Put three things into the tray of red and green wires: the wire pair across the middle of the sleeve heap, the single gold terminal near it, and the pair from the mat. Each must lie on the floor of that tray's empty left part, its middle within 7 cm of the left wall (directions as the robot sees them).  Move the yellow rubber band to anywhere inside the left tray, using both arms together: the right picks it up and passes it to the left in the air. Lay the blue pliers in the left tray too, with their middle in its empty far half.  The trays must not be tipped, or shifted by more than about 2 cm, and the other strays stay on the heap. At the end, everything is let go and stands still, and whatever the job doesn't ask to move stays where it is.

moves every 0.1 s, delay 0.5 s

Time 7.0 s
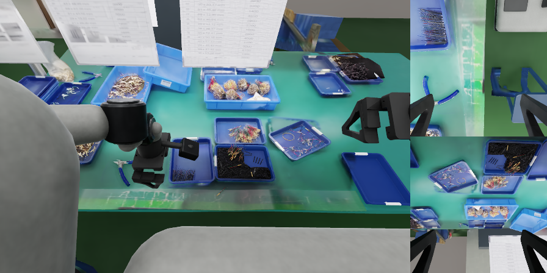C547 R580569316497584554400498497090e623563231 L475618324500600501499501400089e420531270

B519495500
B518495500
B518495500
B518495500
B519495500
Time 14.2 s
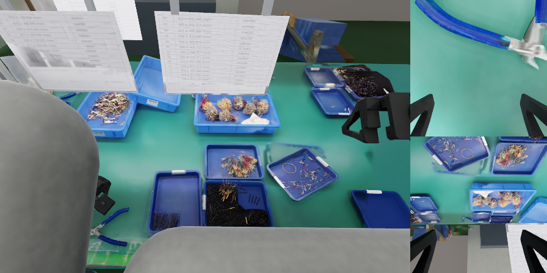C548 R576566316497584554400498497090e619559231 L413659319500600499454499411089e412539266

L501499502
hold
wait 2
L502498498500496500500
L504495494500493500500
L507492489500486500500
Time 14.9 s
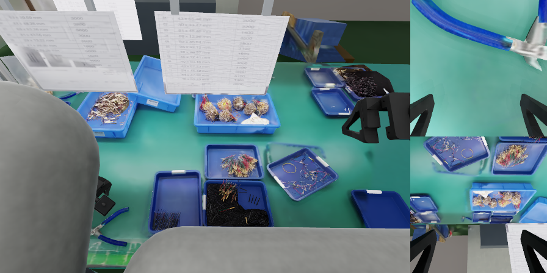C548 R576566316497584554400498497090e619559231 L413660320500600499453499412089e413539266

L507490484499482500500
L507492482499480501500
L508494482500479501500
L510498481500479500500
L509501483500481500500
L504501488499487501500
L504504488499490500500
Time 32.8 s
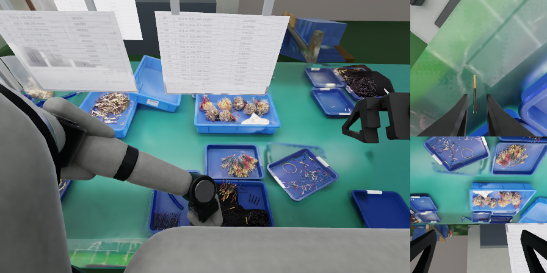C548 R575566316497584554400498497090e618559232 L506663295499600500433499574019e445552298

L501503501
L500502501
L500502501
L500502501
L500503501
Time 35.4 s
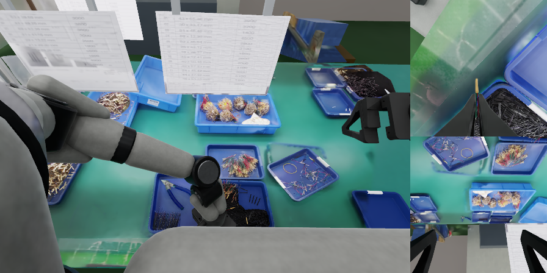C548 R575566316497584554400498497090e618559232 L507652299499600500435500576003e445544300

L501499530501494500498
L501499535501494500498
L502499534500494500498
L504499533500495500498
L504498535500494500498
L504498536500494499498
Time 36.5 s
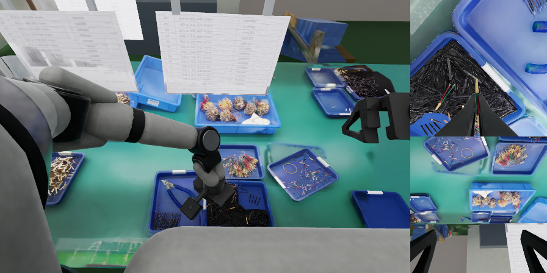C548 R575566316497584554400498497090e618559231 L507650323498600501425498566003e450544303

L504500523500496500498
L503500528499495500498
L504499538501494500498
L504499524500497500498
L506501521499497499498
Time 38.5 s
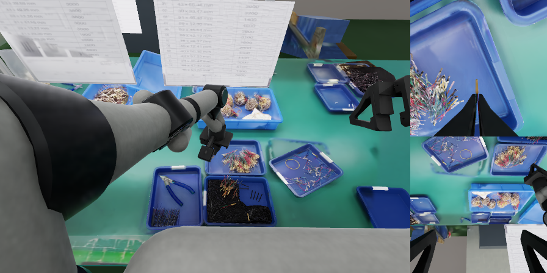C547 R573560317496585553400497496090e617557236 L509651369499600500408499540003e481557312

R499503500 L501508503
R499505499 L500505502
L499502501
R500496500 L499501501
R499498500 L499501502
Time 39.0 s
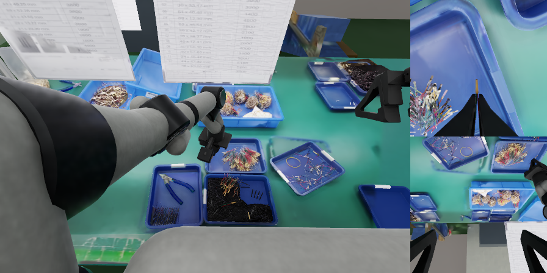C548 R576553314497584555400498497090e620553233 L511650366499600500408499538003e482557308

R499498500 L499501502
hold
Le499497499
Le500496499
Le500496499
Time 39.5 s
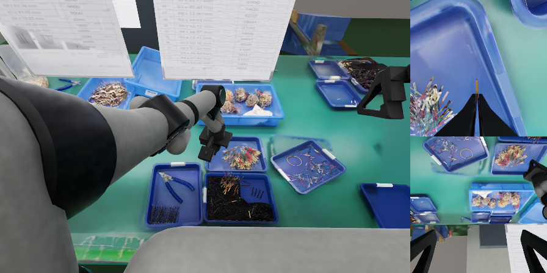C547 R575553316497584554400498497090e619553235 L511650369499600500408500538003e482558310

Le500496499
L500500500500500501518
L500500500500500500518
L501497500500496500514
L500494500500493500500
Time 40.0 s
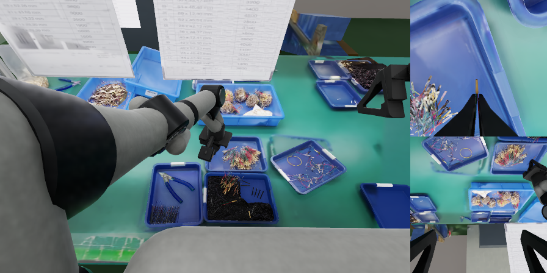C547 R575553316496584554400498497090e619552235 L511651369499600500408499538003e481558310

L497486503501487501500
L495482503501483501500
L495480505502482502500
L497484508503488502500
L502484505503487501500
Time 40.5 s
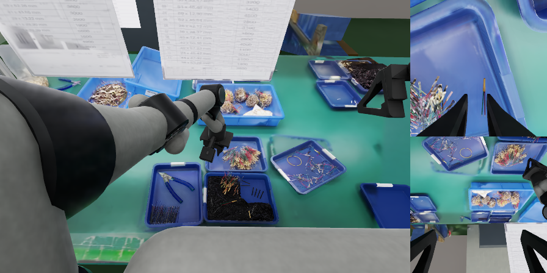C547 R575553316496584554400498497090e619552235 L512650368500600499406501535019e482556310

L503486497502483500500e467483499
L498486494501480500500
L490488495501478502500
L492491492501478502500
L497493488500480501500
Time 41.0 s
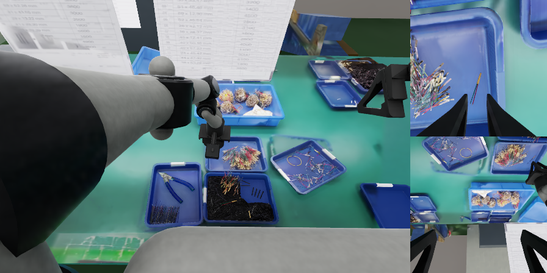C547 R575553316496584554400498497090e619552235 L511644367499600498401499510019e484543310

L499495486500480501500
L500497484500480501500
L499499482500480501500
L498500483501480502500
L499500482500480502500
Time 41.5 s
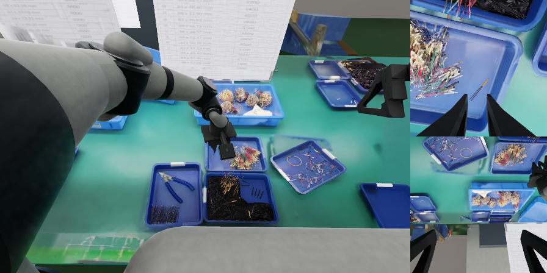C547 R575553316496584554400498497090e619552235 L512638362500600499403500475019e469535309

L502500481500480501500e489499497
L501500481501480500500e489501498
L501501481500479500500
L503502481500479500500
L503502480500480500500
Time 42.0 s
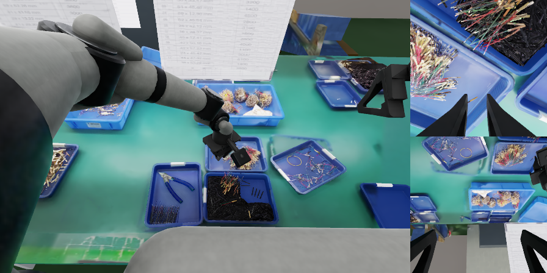C547 R575553316496584554400498497090e619552235 L514637352500600499418499443019e463530307

L504501479500480500500
L504501481501480500500
L504502481501480500500
L503503479500480500500
L502503479499480500500
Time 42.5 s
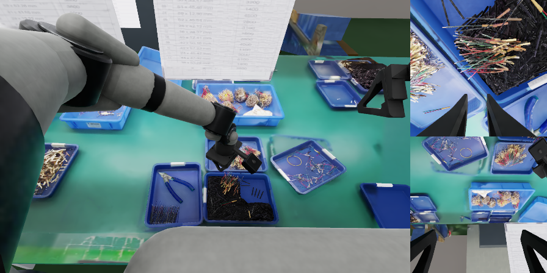C547 R575553316496584554400498497090e619552235 L515637342499600499444498417019e459530306

L502503479499480500500
L502504479500480500500
L502506478500480501500e490547494
L501507478499481501500
L501507483498488500500
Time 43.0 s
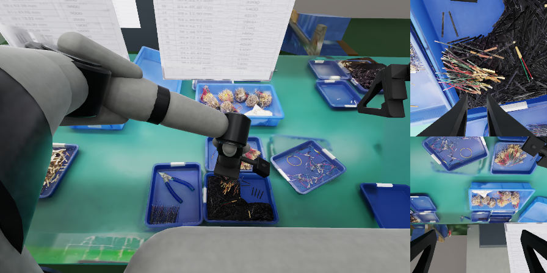C547 R575553316496584554400498497090e619552235 L518637332500600499477499403019e457536306

L500510485498490500500
L498509491499489501500e499530491
L500510489499490500500e501531489
L499508492499493501500
L499507496499496501500
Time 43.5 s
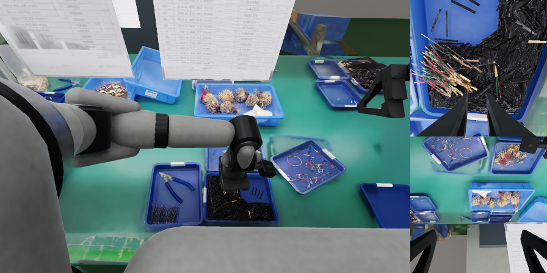C547 R575553316496584554400498497090e619552235 L520637323501600501510500401019e454555304

L500507495499498501500
L499507498500498501500
L500507498500497501500e502514494
L499507498
L500505499
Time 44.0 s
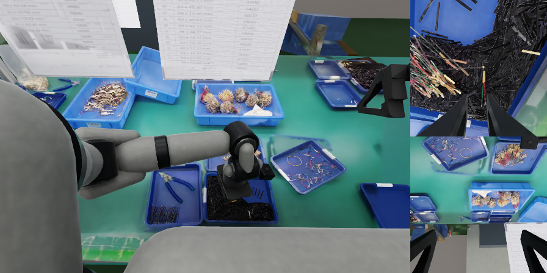C547 R575553316496584554400498497090e619552235 L520640319501600500526500403019e453569299

L499503499
hold
hold
L498501501
L499501501
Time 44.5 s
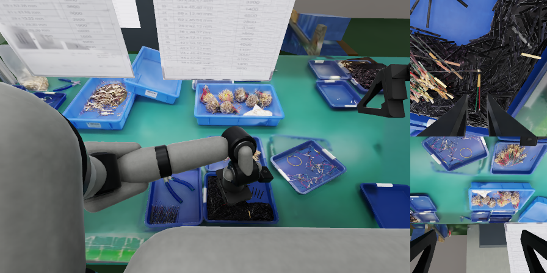C547 R575553316496584554400498497090e619552235 L520643318501600499530498405019e453574297

hold
hold
hold
hold
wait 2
L500504500
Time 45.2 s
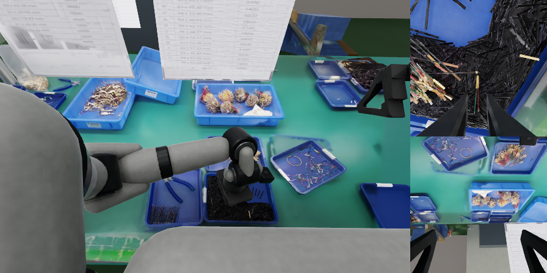C547 R575553316496584554400498497090e619552235 L521643318501600499529499404019e453574296

L499506500500501500500
L499507499500502500500
L500506499
L500506500500501500500
L501506498
L501505498
L502503499
L502502499e499496502
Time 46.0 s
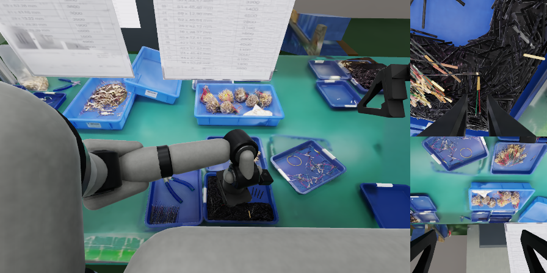C547 R575553316496584554400498497090e619552235 L520645318500600500528500404019e453573297

L502502499e499496502
L501503500
L502502500
L502502499
L501502500
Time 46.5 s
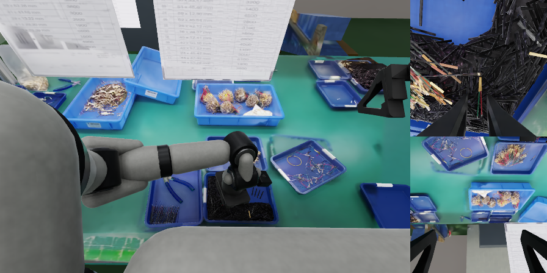C547 R575553316496584554400498497090e619552235 L519646318499600500527501404019e453572298

L501502499
L501502499500500499480
L501502499500500499480
L500502500500500500493
L499500499
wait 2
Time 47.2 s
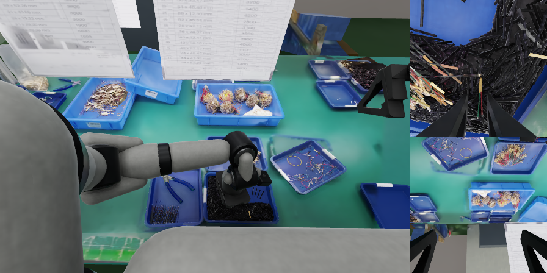C547 R575553316496584554400498497090e619552235 L520646318499600500527500404013e454571298

L499493500
L499485500
L497481505
L498482506e497484508
L497489505e497485507
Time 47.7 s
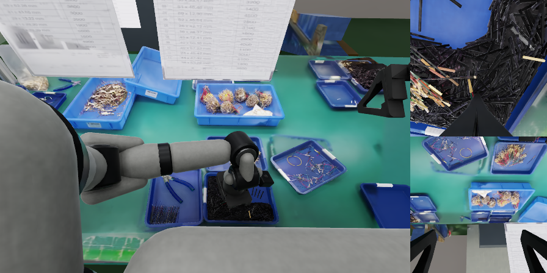C547 R575553316496584554400498497090e619552235 L520645318500600500526500403000e454570299

L498494504
L500500499
Le499497501
Le499494502
Le499494502
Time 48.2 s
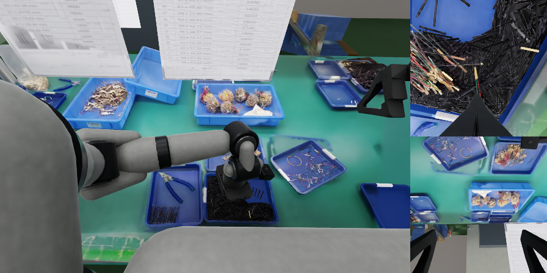C547 R575553316496584554400498497090e619552235 L520639320500600500526500404000e453569299

L499507499500499500520
L499513498500499499520
L499514498500498499516
L498513496
L499511497
L499509498
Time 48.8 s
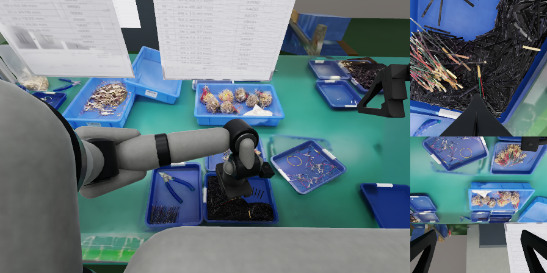C547 R575553316496584554400498497090e619552235 L520638320500600500527500404002e453568300

L500509497499498500500
L501506498
L500507498e501494504
L501506499e501488506
L499506501
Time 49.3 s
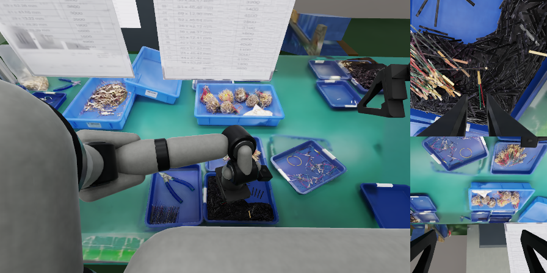C547 R575553316496584554400498497090e619552235 L519642320500600501528501404019e453569299

L502503501
L502502500
L502502499e501495503
L502502499e501495503
L502502500
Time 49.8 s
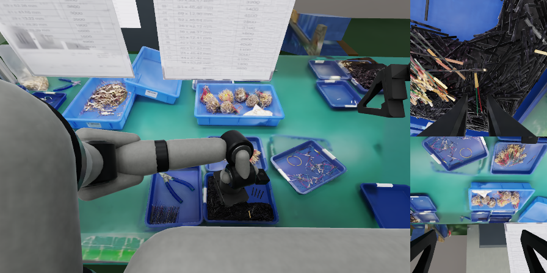C547 R575553316496584554400498497090e619552235 L518646319500600500530500405019e453568299

L501502500
L501502500
L501502499
hold
L501502500500500499480
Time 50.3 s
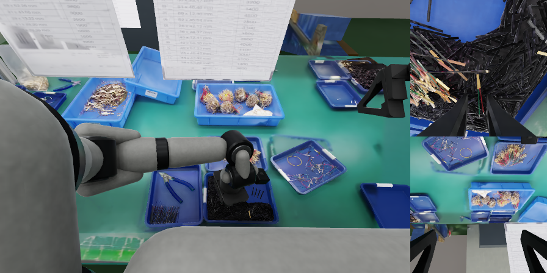C547 R575553316496584554400498497090e619552235 L518646319500600500530500405019e453567300

L501502500500500499480
L499502501501500500493
L498501498
L499502499
L499502499
L499494500
L498485501
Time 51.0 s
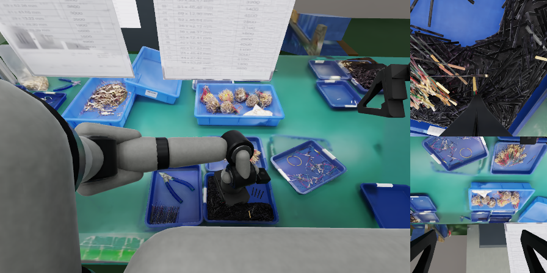C547 R575553316496584554400498497090e619552235 L519646319501600500530500405000e453567300

L497482503
L498485503
L497491503
L497495504
L498499500
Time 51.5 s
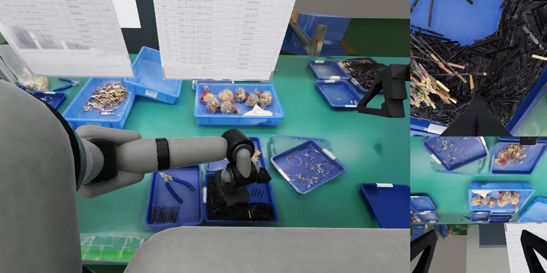C547 R575553316496584554400498497090e619552235 L519644320501600500530500405000e453568300

L498499499
L498499499
L497500500
hold
hold
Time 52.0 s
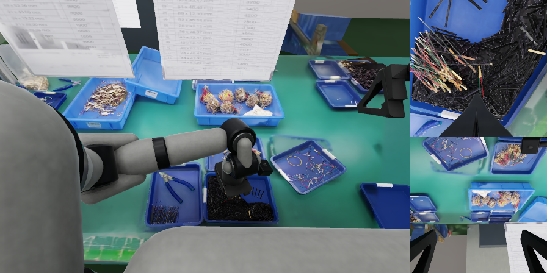C547 R575553316496584554400498497090e619552235 L520638321502600501530500404000e452571298

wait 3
L503507500499499501517
L506512500499498501517
L507513499500498500514
L508511498
L505510499500499500500
L505508500
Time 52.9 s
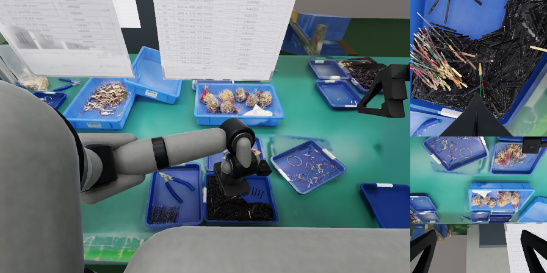C547 R575553316496584554400498497090e619552235 L519639321500600500530500405001e452571298

L505507500500499500500
L504505499
L504505498
L501506501
L502507501
